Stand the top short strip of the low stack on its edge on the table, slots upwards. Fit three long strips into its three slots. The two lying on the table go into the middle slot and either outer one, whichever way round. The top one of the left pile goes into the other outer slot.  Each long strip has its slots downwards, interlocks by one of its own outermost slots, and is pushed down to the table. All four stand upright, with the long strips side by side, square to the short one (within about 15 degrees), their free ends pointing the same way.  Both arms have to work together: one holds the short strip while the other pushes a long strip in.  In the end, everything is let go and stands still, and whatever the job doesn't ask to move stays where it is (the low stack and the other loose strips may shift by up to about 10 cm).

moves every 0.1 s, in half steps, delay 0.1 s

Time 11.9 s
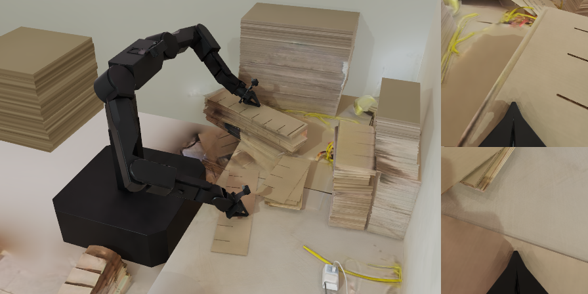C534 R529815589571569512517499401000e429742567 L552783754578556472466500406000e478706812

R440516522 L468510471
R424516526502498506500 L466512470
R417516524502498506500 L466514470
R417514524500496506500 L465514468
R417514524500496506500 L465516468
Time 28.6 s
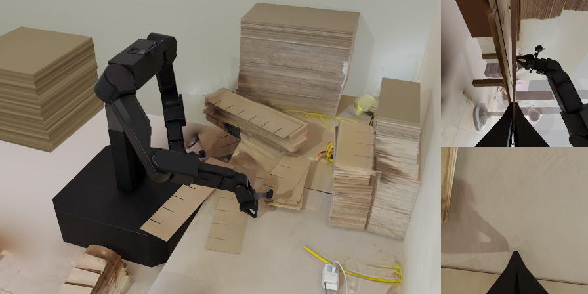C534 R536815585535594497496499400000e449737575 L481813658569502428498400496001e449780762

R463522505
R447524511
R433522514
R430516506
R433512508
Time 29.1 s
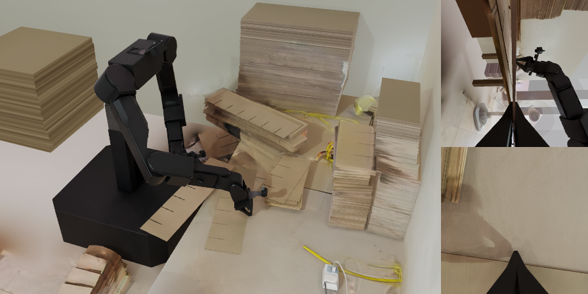C534 R530816589536593499496500400000e444739573 L481813658569502428498400496001e449780762

R435510513
R435510513
R432510512
R433510510
R432510512
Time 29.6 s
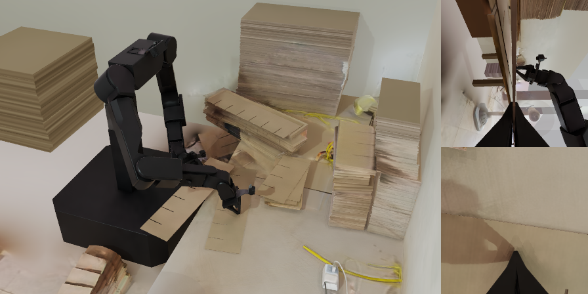C534 R518816592536593499496500400000e435740568 L481813658569502428498400496001e449780762

R436510511
R440510511
R456510503
R472510500
R481510494
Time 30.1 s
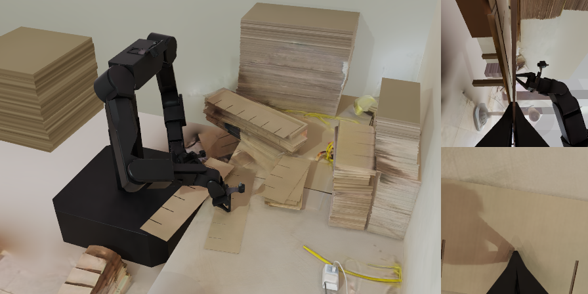C534 R510816595536593499497500400000e428741566 L481813658569502428498400496001e449780762

R480510492
R480510492
R480510492
R483510494
R487510494
R490508495
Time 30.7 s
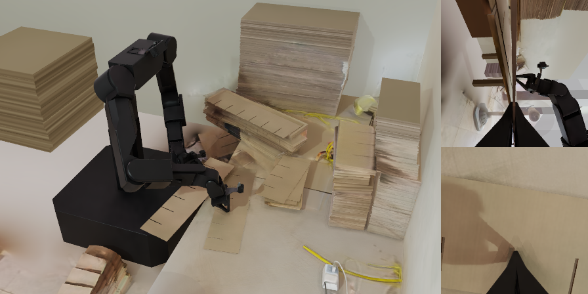C534 R509816595536593499497501400000e428741565 L481813658569502428498400496001e449780762

R492506495
R493506494
R495506498
R496504499
R496504499
R497504499
R497504499
R497504499
R497504499
R497504499
R497504499
R497504499
R497504499
R494510500
R490514502
R481516505
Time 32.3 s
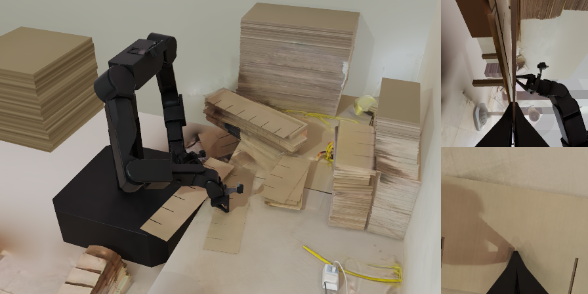C534 R508817595536593499497501400000e427741565 L481813658569502428498400496001e449780762

R470516507
R461516510
R454516513
R452516515502498506500
R452516520502498506500
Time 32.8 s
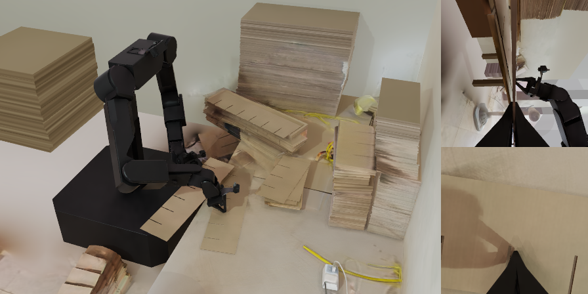C534 R505816595538592498496499400000e424742564 L481813658569502428498400496001e449780762

R463516520502498506500
R475516518504496505500
R480516516504496505500
R481516513502498506500
R481516513503500508500
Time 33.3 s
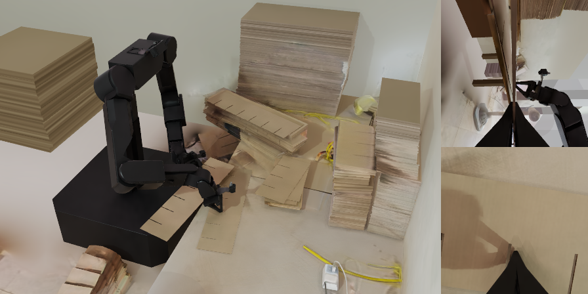C534 R502816595539592498496499400000e421742563 L481813658569502428498400496001e449780762

R482516515503498508500
R483516517502498506500
R482516515502498506500
R483516517502498506500
R483516517502498506500
R483516517502498506500
R483516517502496506500
R483516517504496505500
R482516515502498506500
R483516513502498506500
R482516515503498508500
R484516514502498506500
R473516519502498506500 L496500501
R461516523502498506500 L493500505
R453516530503496508500 L489500504
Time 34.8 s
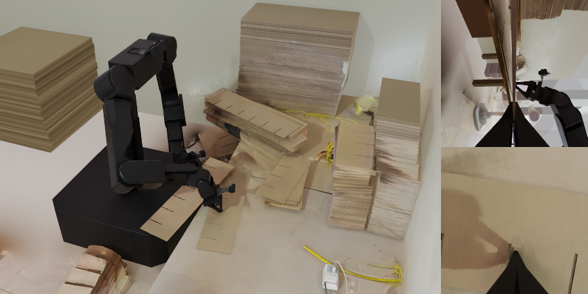C534 R501816595539592497495499400000e420742563 L481813658569502428498400496001e449780762

R450516531503496508500 L485500506
R452516531504496505500 L481500505
R450516531504496505500 L481500505
R448516534505496507500 L481500505
R449516536505494507500 L481500505
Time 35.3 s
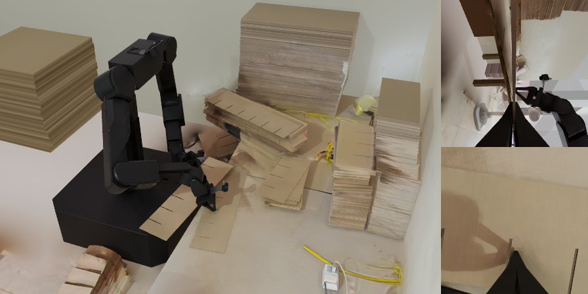C534 R494816597539592496494499400000e416742562 L480813659569502428498400496001e448780763

R451516535503496508500 L484498502
R453516534503496508500 L487498500
R462496531505494507500 L489498500
R471478526505494507500 L489500500
R487450522503496503540 L489500500
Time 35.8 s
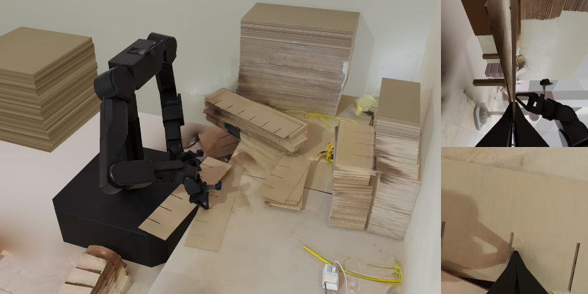C534 R486816599536593497494499400000e412741561 L479813659569502428498400496001e447779764

R505426519503496497540 L492500501
R524384519505494490540 L506478500494504489499
R533356514503496486520 L520454497491508480499
R545330513504492482507 L547420494485510465499
R546324520508486480500 L569384490478512451499
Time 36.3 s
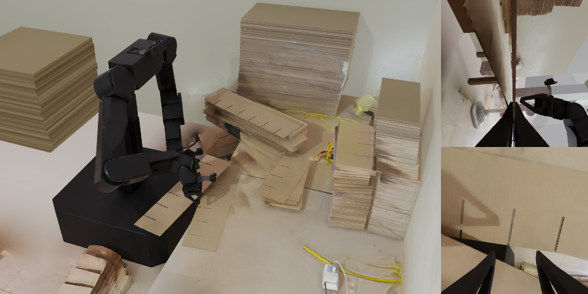C534 R479802601528596498495499400048e410734557 L477808659566493425489401500001e449779765

R548326527516476475500 L585368488474512448499
R552330530521468469500 L584366491476512445499
R553336529524462466500 L585368494476510445499
R555340533527456464500 L585366494476510445499
R555346529527456464500 L585366492476510445499
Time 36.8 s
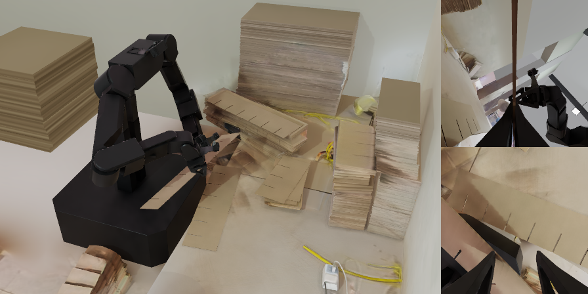C534 R485770609536590526522519404048e406720551 L492776657541450423448418525001e467773764

R555354522528460466500 L587370494476510445499
R559358517529462468500 L585378492476510447499
R557360517529460468500 L583380493477508449499
R558362519529462468500 L569410492484504463499
R557364528531462469500 L555434488487500475499
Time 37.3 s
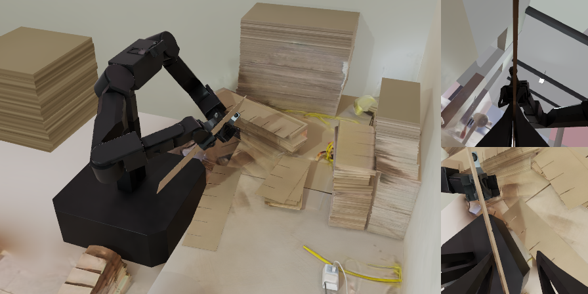C534 R492740617533569564562535430049e407715550 L507745656501425434424457548001e488764757

R547390523523472475500 L530470489493500488499
R540412517516482479500 L523494492
R522440513510490486500 L515500494
R519456510502496489500 L513500495
R510464509500496489500 L513498495
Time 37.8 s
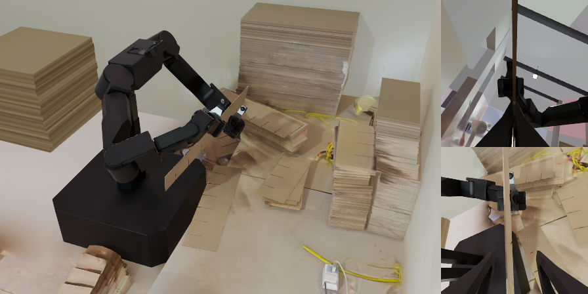C534 R498726620526555579577538448049e416716552 L511739656493423437421466551001e494760754

R510464511500496489500 L513498495
R511464513500498489500 L511496496
R509464514500498489500 L508496497
R504472511501496491500 L504498499
R500486506
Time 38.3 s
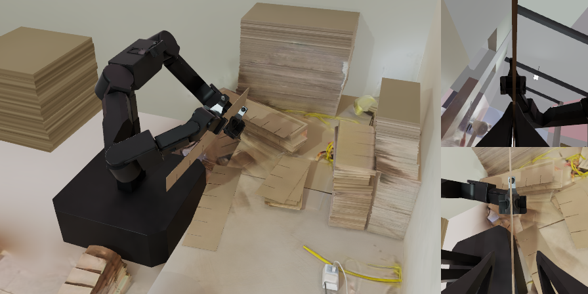C534 R499723620527554579578536449049e417716552 L512740655494423437421466550001e494760753

R500492506
R499494504
R499496503
R499498503
hold
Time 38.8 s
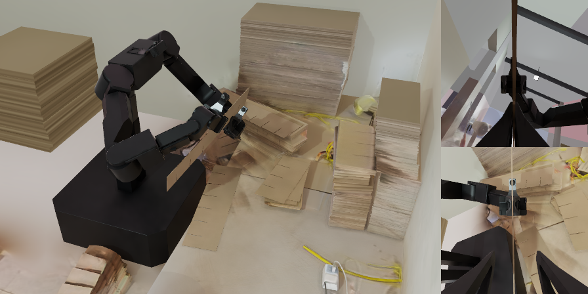C534 R500722621527554580579535449049e419716552 L513739655494422437421466550001e494760753

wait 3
R507504519
R515512535
R517524553
R518532560501496502500
R508532546501496504500
R502530529
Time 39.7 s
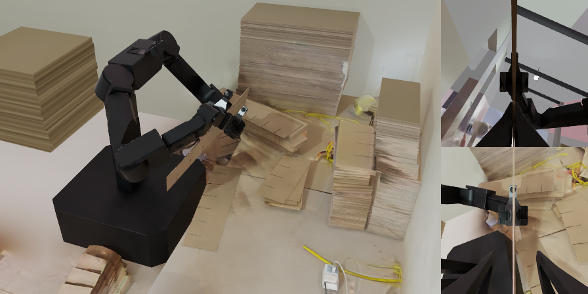C534 R504724630528552580580533450049e425719554 L513739655494422437421466550001e494760753

R500526513
R501526515
R498522511499498504460
R493520505499498504460
R492518496499500504465
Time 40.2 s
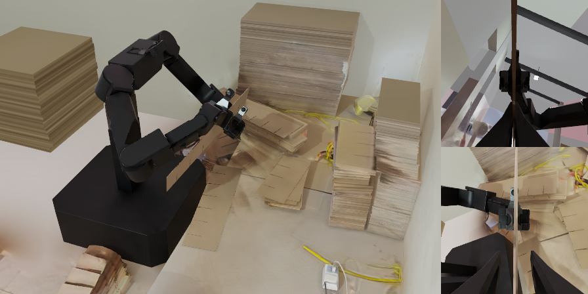C534 R505725634528552581581533451025e428720556 L513739655494422437421466550001e494760753

R494516496499500504486
R493516494
R495514491
R495516491 L501502502500500500539
R495516493 L501502502500500500539
R492500477 L502520516500498500529
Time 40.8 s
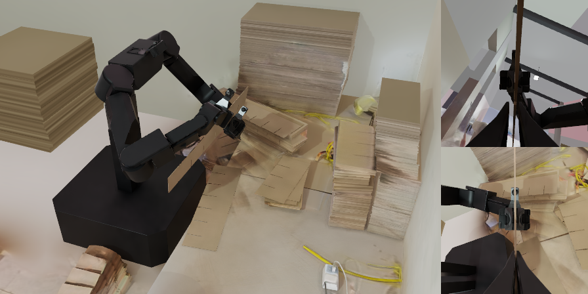C534 R505725634528552581581532451001e427720555 L513739655494422437421466550021e494761753

R486484462 L502536529500498500508
R490482431495508504499 L508560516507494512500
R497476410492512501499 L513578502513488525500
R510488377485518501499 L514582474517482541500
R521506349480524503499 L506586447521480552500
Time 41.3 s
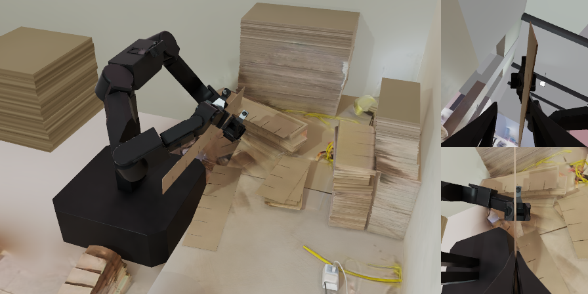C534 R501721624526555579581532451001e422715553 L518748658509424436421455542039e490764754

R526516333478530504499 L490584431521484556500
R525514329478530504499e455448482 L483572430514484557500
R522514332480528503499e465448487 L485562431513482553500
R519518331479530506499 L492560433514482555500
R512524365485526506499 L495558434514482555500
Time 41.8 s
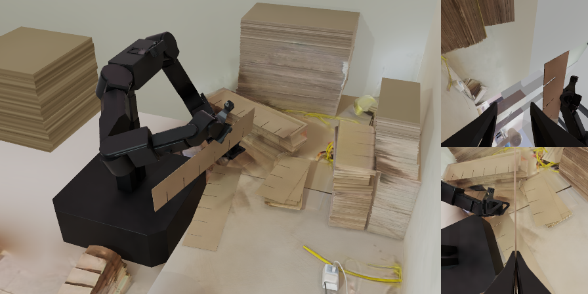C534 R506722590539568562572519434001e414706549 L525771643559456433450414513039e480772747

R508518399491520505499 L500558436514480555500
R500510441493512505499e490470495 L511558443511478553500
R500506464497508503499e490466495 L526556450511474553500
R492510473498506505499 L540564458515474552500
R493512475499508504499 L545570460517474551500
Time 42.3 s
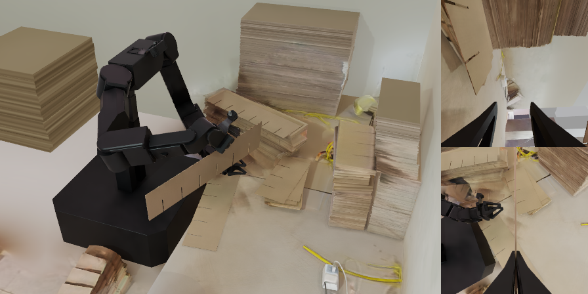C534 R508723577542573554567515428001e413701549 L528791629583505445501400493039e472778731

R494510477499506504499 L544554473514480538500
R492510477499506504499 L540530481508486523500
R496508482501506502499e490484497 L522518496504492511500
R497504491e493486498 L510512503503496503500
R497500492 L504504505
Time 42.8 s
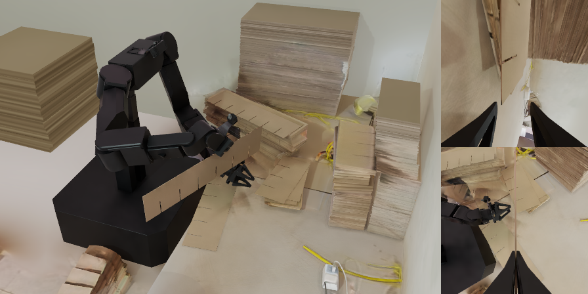C534 R507725575543573553565516426001e412699548 L535802623585531457528405487039e472776718

L503502503
hold
hold
hold
hold
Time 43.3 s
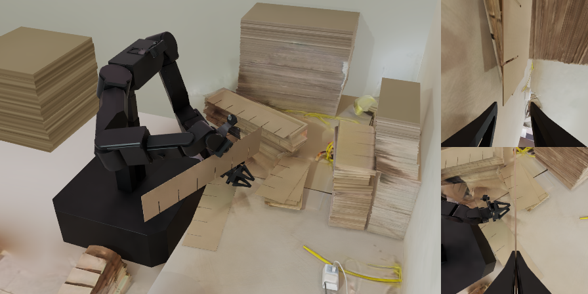C534 R507725574543573553564516425001e412699548 L535802623585531458528405486039e472776718

hold
hold
hold
hold
L513512495
L526526488
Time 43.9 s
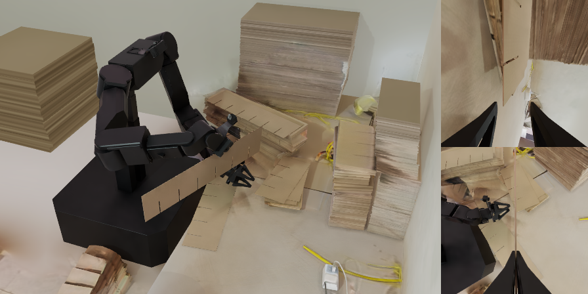C534 R507725574543573553565516425001e412699548 L536802623585531458528405487039e472776717

L539534479
L545534473
L535526481
Re500484500 L522522490
Re500482500 L511518494
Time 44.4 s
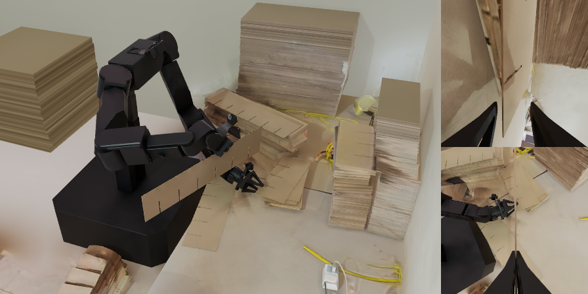C534 R507725574543573553565516426001e412698548 L546807619586530458527405487039e477772709

R497500497 L507516491
L505498492497500497461
R499504503 L500488494495500493461
R499504503 L492490496497502492476
L489492498497502492493
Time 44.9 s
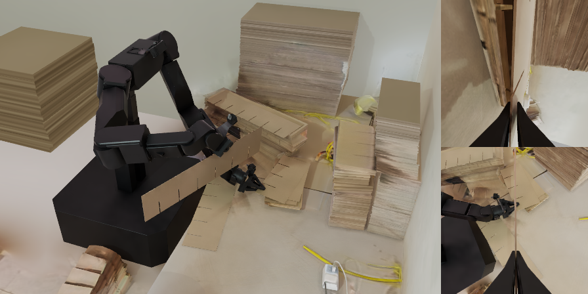C534 R507725574543573553565516425001e412696548 L549806618587526458524403489005e479770707

L487496500497502492500e505500507
L482504502497502492500e503500509
Re502486499 L485486493498504488500
Re502484499 L493470492497502486500
R499494498 L490456489503510486499
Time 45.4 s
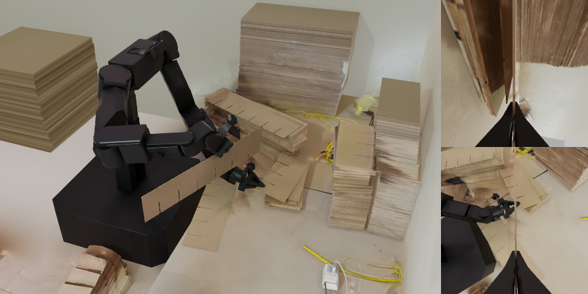C534 R507726574543573553564517425001e412696548 L548801616589517458516401495001e480769707

R502496499 L482448485510518486499
L478434491519528487499
L473434495528536490499
L472422500530544489499e566468570
L470418500535548491499e576454562
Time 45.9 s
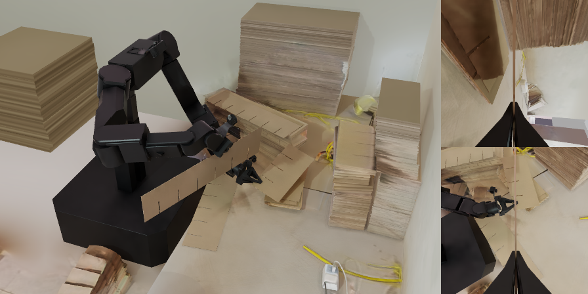C534 R507725574543573553565516425001e412695548 L544794616580524445509405472001e486767716

R510504492498502501499 L466422500538548493499
R520508484496504501499 L459428498537548495499
R527510480494506500499 L456442495537550495499
R532512484492506501499 L464448500538548494499
R534510489494504500499 L467464503543546495499e561418497
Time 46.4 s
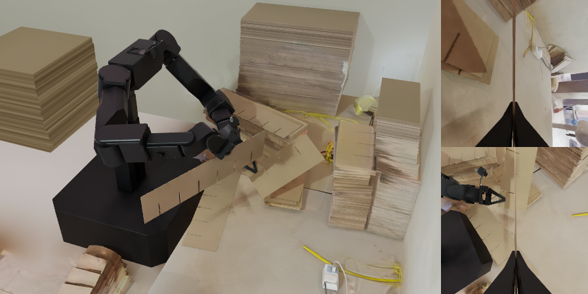C534 R510726570545575549562514422001e413694548 L537782617554548431490422438001e504752724

R534508488494504500499 L468470501543546495499e555412486
R534510483494504500499 L470482498544544497499
R534512483494504500499 L475488501545546494499
R535512485494506500499 L485496501545544494499
R533512486492506501499 L490510502549542495499
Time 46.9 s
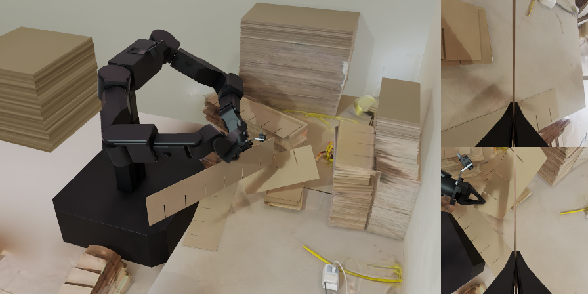C534 R516728565547577542558509419001e419695549 L530775616525575438461449423001e518727718

R533510486492504501499 L492520496549542493499
R534508488494504500499 L490520489547544494499
R533512486494506500499 L495524491549542495499
R531516486494506500499 L503526497550538492499
R528524490496504499499 L507524495546536492499
